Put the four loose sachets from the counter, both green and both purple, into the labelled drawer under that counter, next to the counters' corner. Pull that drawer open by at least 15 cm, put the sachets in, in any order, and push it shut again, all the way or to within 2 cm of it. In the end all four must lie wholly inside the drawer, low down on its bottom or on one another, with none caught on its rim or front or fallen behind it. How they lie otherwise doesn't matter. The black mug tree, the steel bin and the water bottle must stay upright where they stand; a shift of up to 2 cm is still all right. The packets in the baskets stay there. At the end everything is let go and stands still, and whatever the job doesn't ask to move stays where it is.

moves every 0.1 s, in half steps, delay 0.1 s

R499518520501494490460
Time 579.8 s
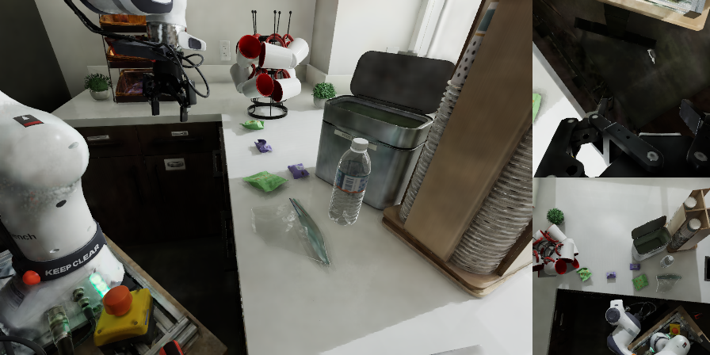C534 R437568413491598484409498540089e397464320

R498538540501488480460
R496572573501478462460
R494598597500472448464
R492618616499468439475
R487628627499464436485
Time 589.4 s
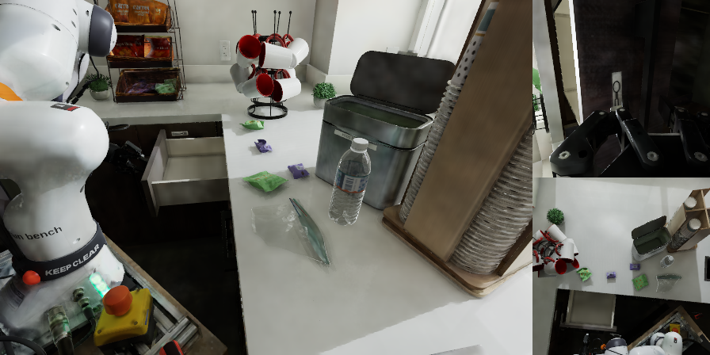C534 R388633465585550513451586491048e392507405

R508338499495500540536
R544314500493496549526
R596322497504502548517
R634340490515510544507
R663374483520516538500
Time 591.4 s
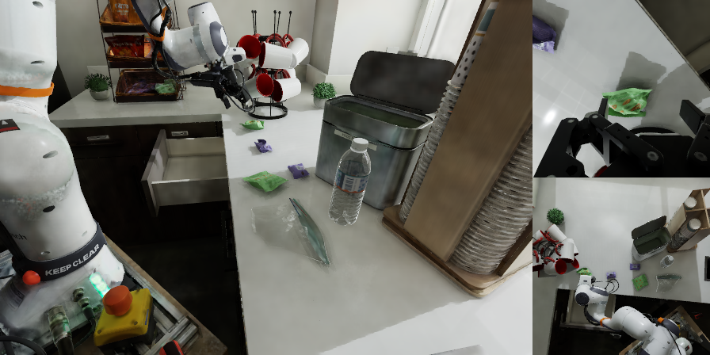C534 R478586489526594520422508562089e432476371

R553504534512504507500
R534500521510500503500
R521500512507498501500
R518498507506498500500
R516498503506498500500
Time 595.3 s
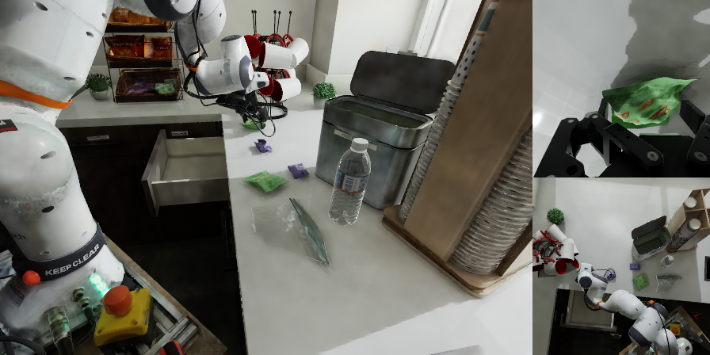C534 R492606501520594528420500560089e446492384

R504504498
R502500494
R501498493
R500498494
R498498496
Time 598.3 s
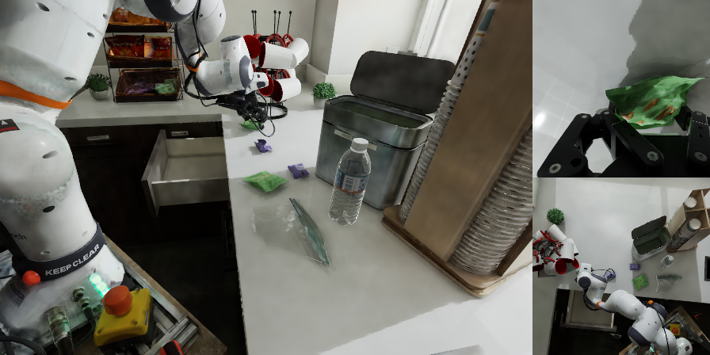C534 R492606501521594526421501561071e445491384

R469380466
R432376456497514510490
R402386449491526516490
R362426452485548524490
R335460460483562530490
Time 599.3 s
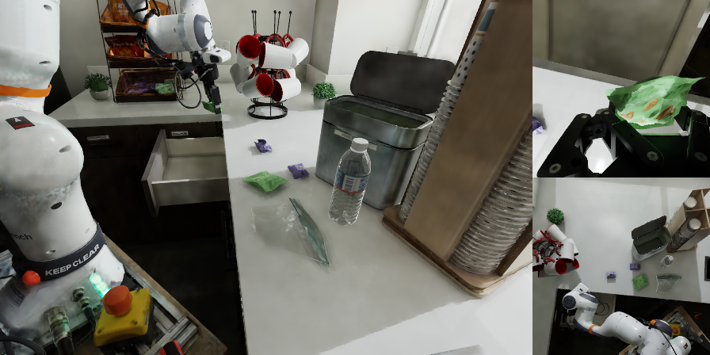C534 R455586490511599507460498592071e427477376

R420636506492532519490
R454666511497516513490
R478682520499508510490
R494676523502504507490
R501666527
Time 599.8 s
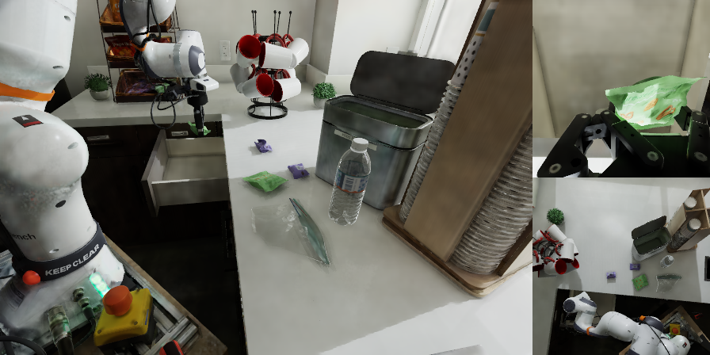C534 R439612486501600498483502599071e429484385

R501640530
R500620531
R499590536
R499572538
R499558538
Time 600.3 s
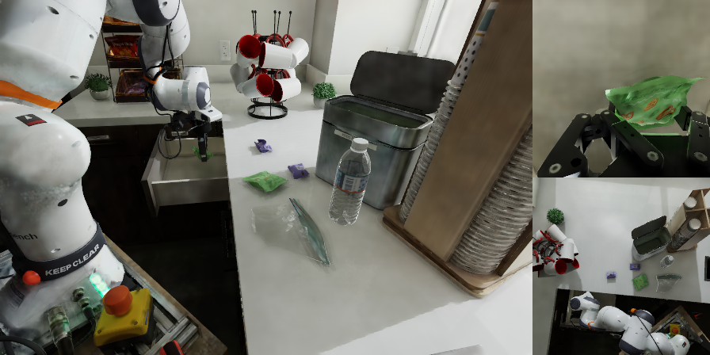C534 R440636485500600498484502599071e432495395

R500552537
R500538534
R500526534
R500516531
R500510531
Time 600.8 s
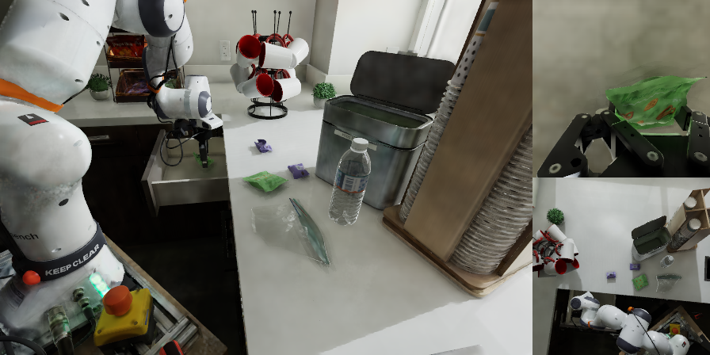C534 R440642486499600498484502599071e433500398

R500510528
R500510528
R498512524
R499510517
R499508510
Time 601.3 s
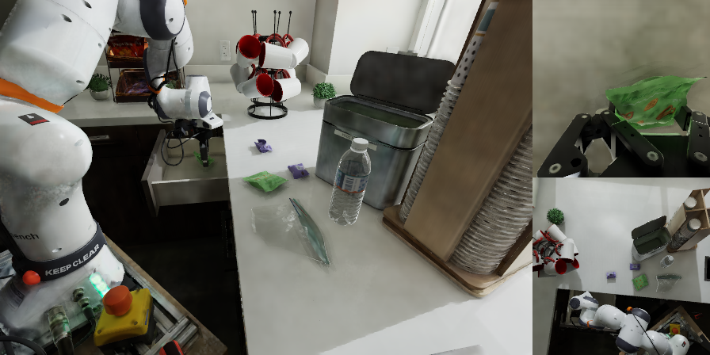C534 R440643489500600500483500599071e433502399

R502504504
hold
R500496497
R498494496
R498496496
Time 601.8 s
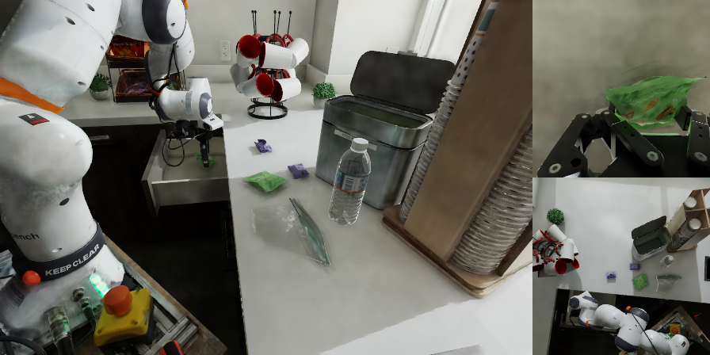C534 R440644490500600500484500599071e433503400

R498496496
R498496496
R498496496
R498496496
R498496496
R498494496500500500519
R498494496500500500519
R498474496500500500519
R498456496500500500512
R498424493
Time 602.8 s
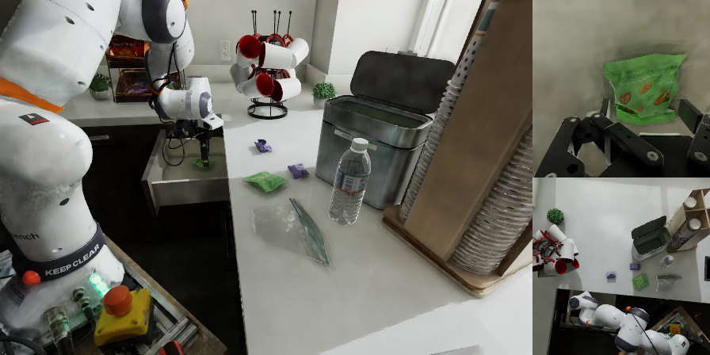C534 R440643491500600501484499599088e432502399

R495402491
R493366484
R491338479495500503500
R494318476495498503500
R495310472493496505500
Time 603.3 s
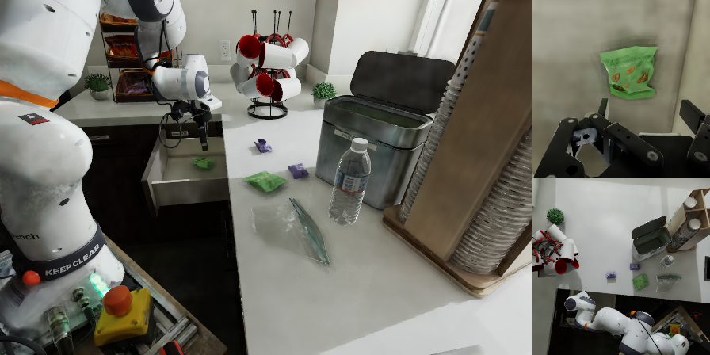C534 R440622493502600503485498599089e429492393

R507316454493496505500
R519326437493496505500
R547364401496514505500
R567398371496532505500
R584446344496542505500
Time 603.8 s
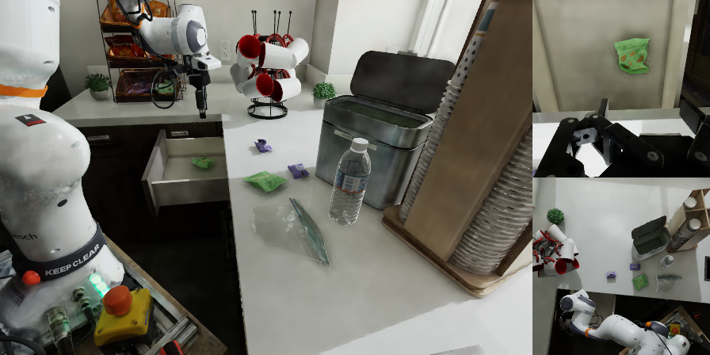C534 R445589487502600502489498599089e424477377

R592478329496546505500
R593498324496548505500
R590504330499548504500
R590504337502548501500
R588502342504548501500
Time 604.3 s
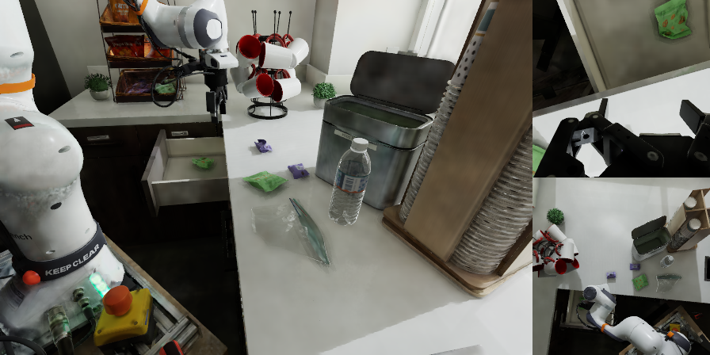C534 R462585461500600498514501599089e421468361

R589500345504548501500
R590498346504548501500
R590498349504548501500
R591498352504548498500
R587498359504546498500
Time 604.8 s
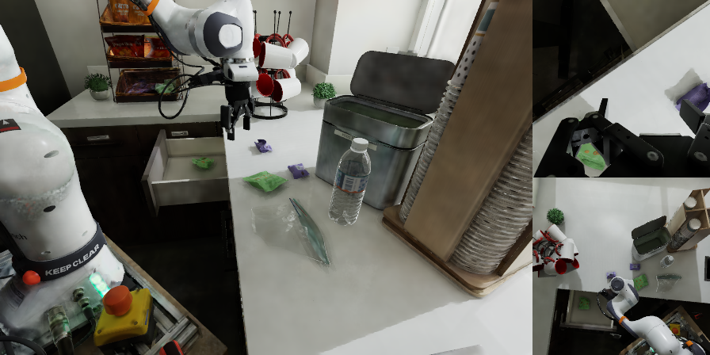C534 R483586427499600498546502589089e417464346

R585498365504544498500
R577498384504538498500
R569498399503532497500
R555496426501524498500
R545496444501520498500
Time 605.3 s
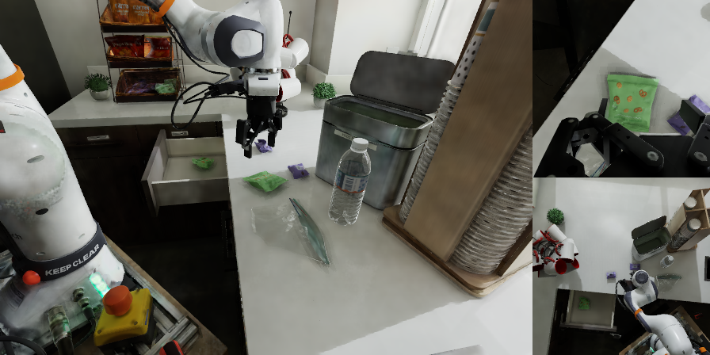C534 R498587403499600500568501574089e416463339

R529496469500512497500
R519496484500506497500
R509496495
R510496498
R510496498
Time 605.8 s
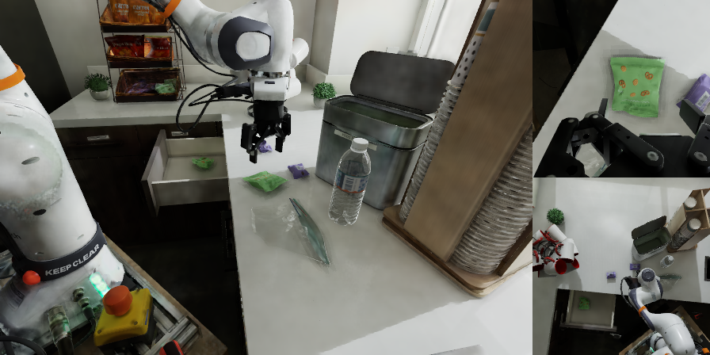C534 R501587398499600500572501569089e416463338

R510494498
R510496498
R507496498
R504498498
hold
hold
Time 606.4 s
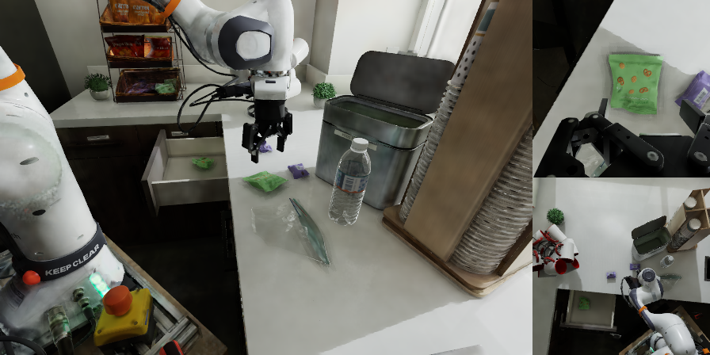C534 R503586397500600500572500569089e416463338

hold
hold
hold
R500522500
R498544499
R498560496
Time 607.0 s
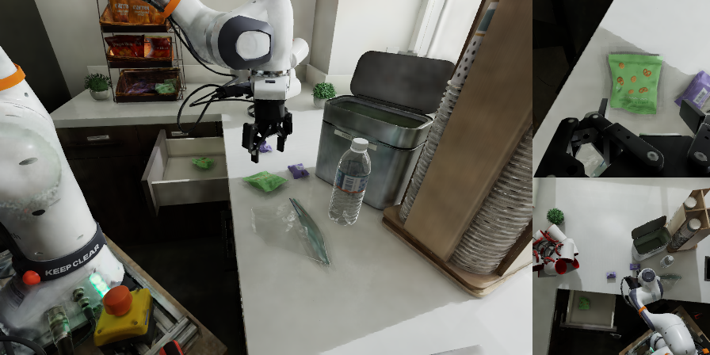C534 R503587397501600500572500569089e416463339

R498572496
R500572497
R503568500
R503562503
R503560503
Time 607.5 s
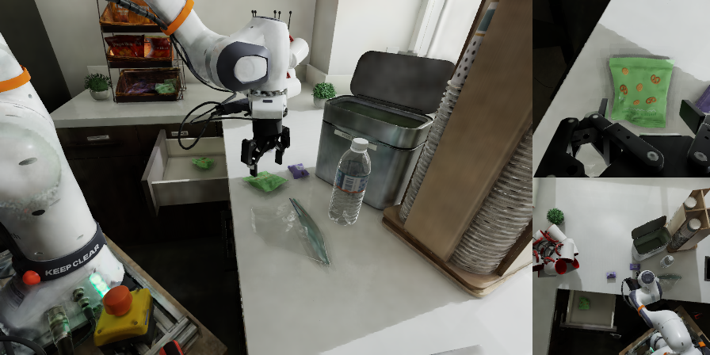C534 R502597397501600500572499569089e420464342

R502558501
R502556501
R502542501
R502528501
R502518501
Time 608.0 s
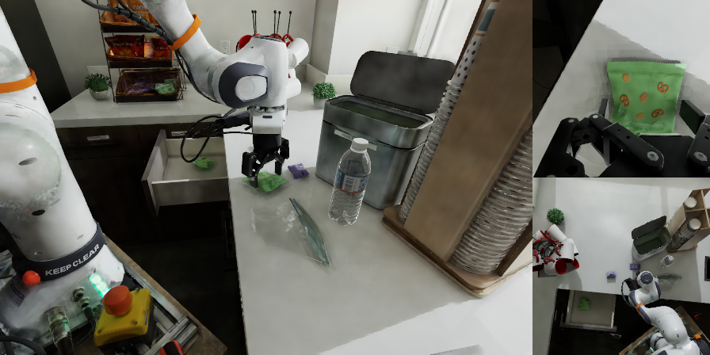C534 R502604397501600500572500569089e425465345

R502510501
R502508501
R503506503
R503504503
R503502503
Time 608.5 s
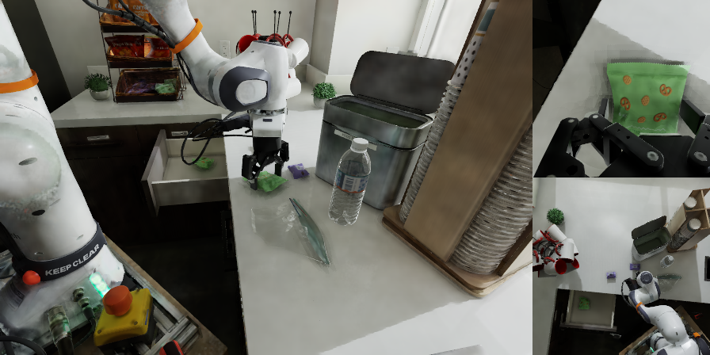C534 R502606397501600499572500569089e426466346

hold
R503498503
hold
hold
hold
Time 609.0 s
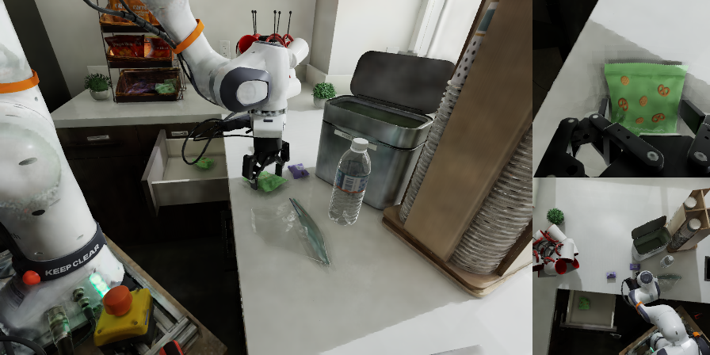C534 R502607397500600500573500569089e427466347

hold
hold
hold
hold
R497500500500500500460
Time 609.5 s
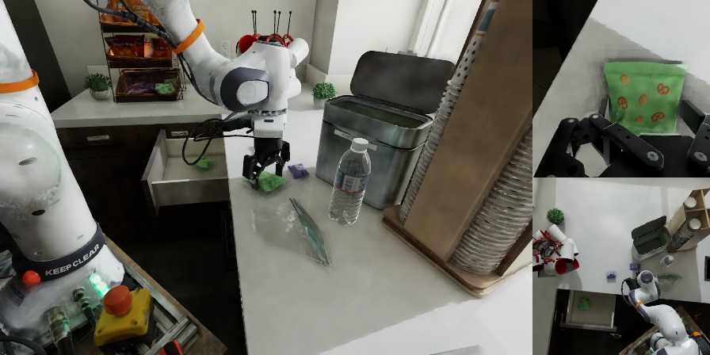C534 R502607397500600500572500569089e427466347

R497500500500500500460
R497500500500500500460
R496502499499500502460
R496502499499500502460
R496502499499500502460
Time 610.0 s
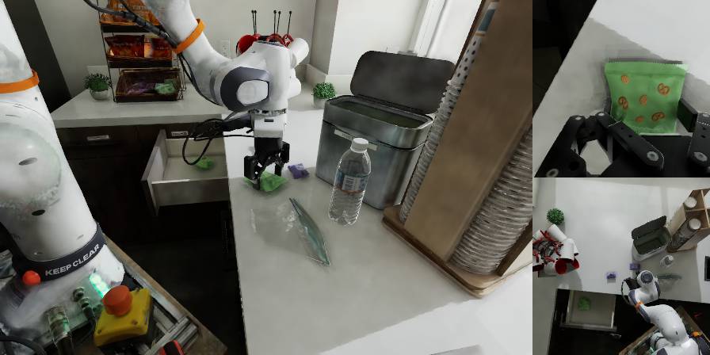C534 R503606397500600500572500569079e427466347

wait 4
R497476497
R498450499
R492402506
R490358515
R457358548504482495490
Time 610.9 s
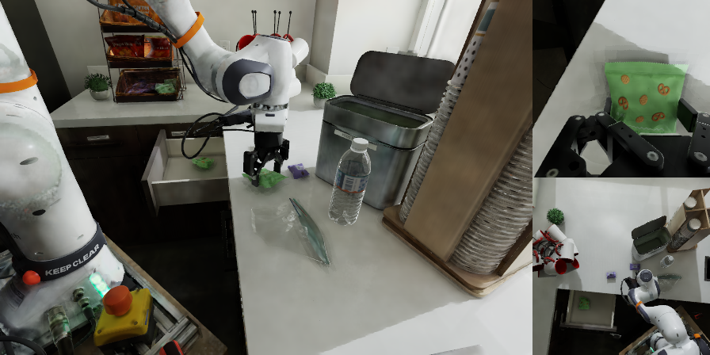C534 R502602398498600498572503570079e424465345

R426378576504466495490
R394422604504450495490
R380460618503444497490
R376484623503442497490
R377496621501440498490
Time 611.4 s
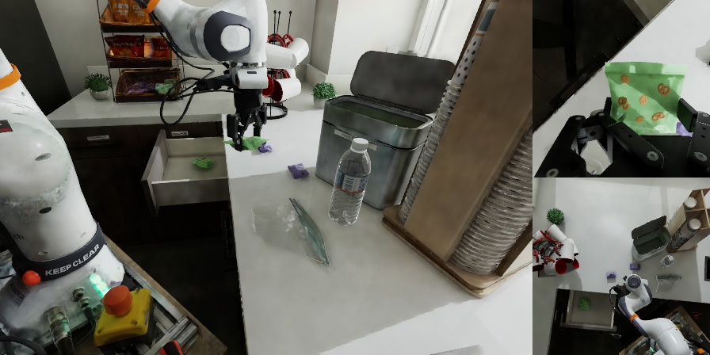C534 R486585415499600500552501585079e414463340

R380498621501440498490
R386498626503440497490
R391500633503440497490
R393500637503440497490
R401526636503438500490
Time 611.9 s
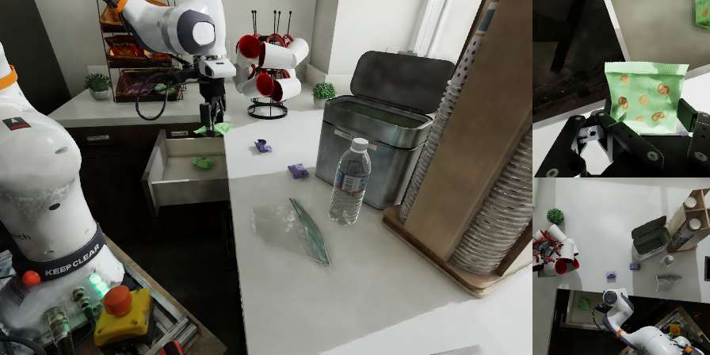C534 R463585435499600499519501598079e412463344

R407552633503434500490
R437600609501452498490
R462640588503472497490
R493670562504488495490
R509684542504496495490
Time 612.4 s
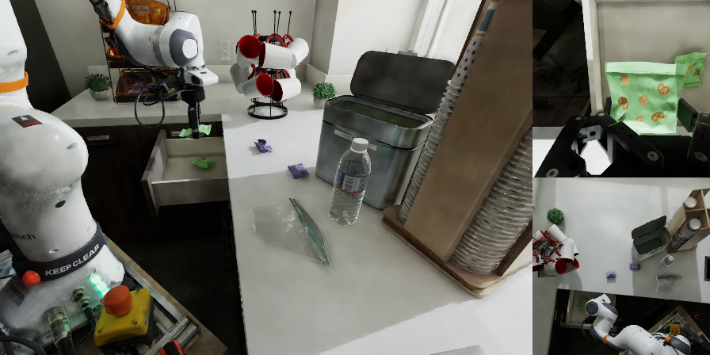C534 R443599455498600498484502599079e418468360

R517680533
R518670528505502497490
R515646528505502497490
R514624530507502495490
R511594530507502495490
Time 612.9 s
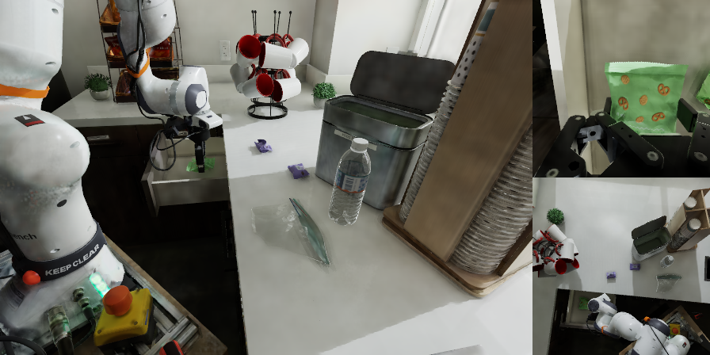C534 R444632456498600497483503598079e428480380

R508572531508502496490
R507552529508502496490
R508542528508502496490
R508524525507500495490
R506510524507500495490
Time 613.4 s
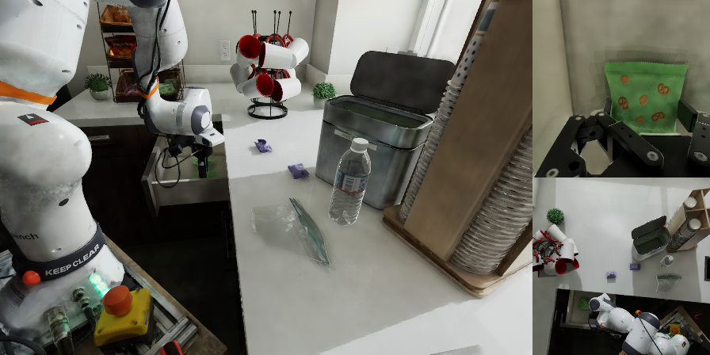C534 R444646457498600496483503598079e431489390

R505500522507502495490
R505496519508502496490
R504496517508502496490
R504496514505502497490
R504498508
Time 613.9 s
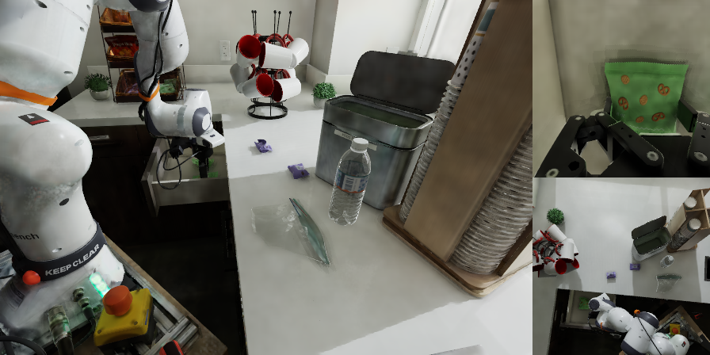C534 R445647459499600498483501599079e432491391

R502498504
hold
hold
hold
hold
R500498500500500500514
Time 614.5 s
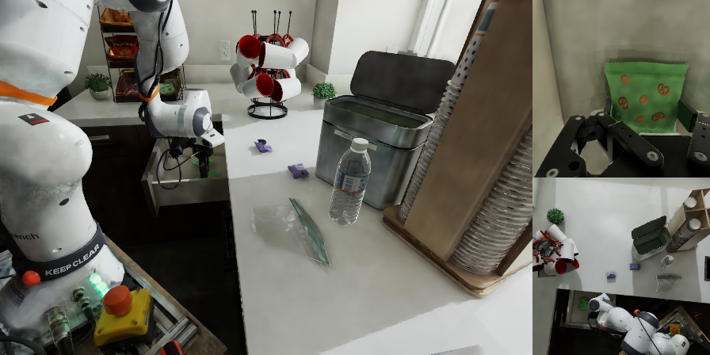C534 R445647460500600500484500599079e432491391

R500498500500500500510
R500478500500500500510
R500458500500500500505
R500426497
R498398493
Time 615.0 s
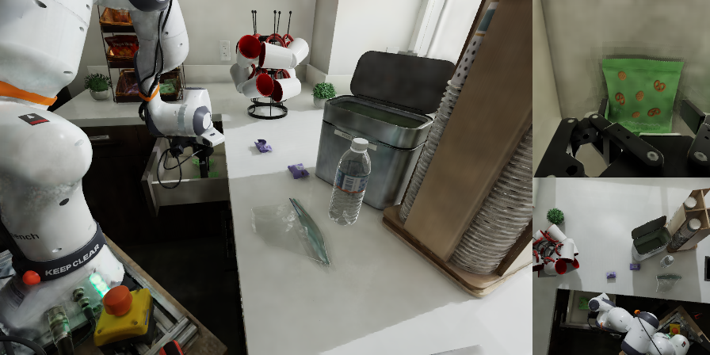C534 R445645461500600501484499599089e431489390

R494358485
R488328477
R486306470496498505500
R487296463496496505500
R496298458496496505500
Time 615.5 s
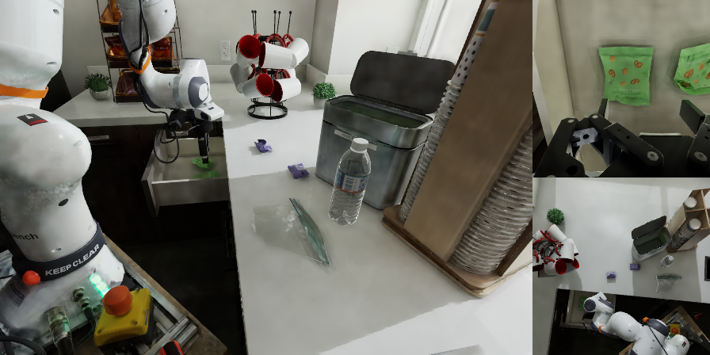C534 R446621465502600502485499599089e426479378

R507304454496496505500
R536338451498520506500
R560368454496542507500
R591416457496572507500
R612450463498594509500
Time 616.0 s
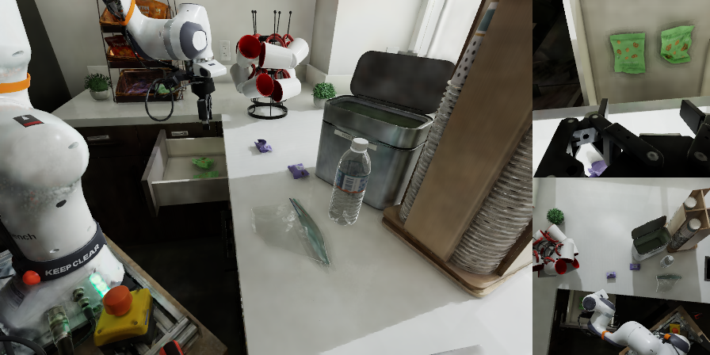C534 R454589461503600502497498600089e419468361

R629482467498606509500
R639498471498612509500
R637508477498610509500
R635514483499606510500
R614514489499592510500
